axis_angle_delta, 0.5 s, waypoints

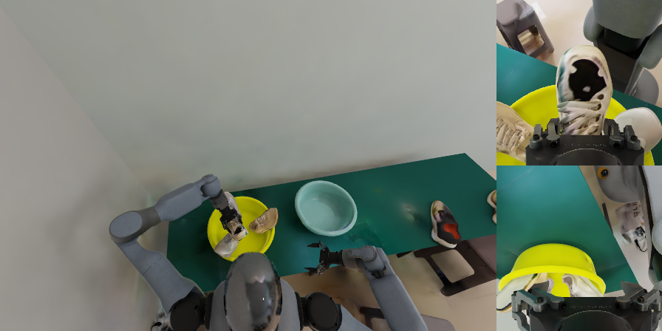R 225 -249 259, 20 72 -66, -95 31 4, 102. L 350 82 277, -37 -37 -85, -58 81 -9, 59. Camera -41 -4 1304, 62 2 -78, 1 -100 -3

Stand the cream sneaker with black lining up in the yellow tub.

right position: 0.0 0.0 0.0; gripper: 10.3
left position: -3.8 -9.7 -1.6; rotation: -0.49 0.85 -0.20 11.7; gripper: 1.9
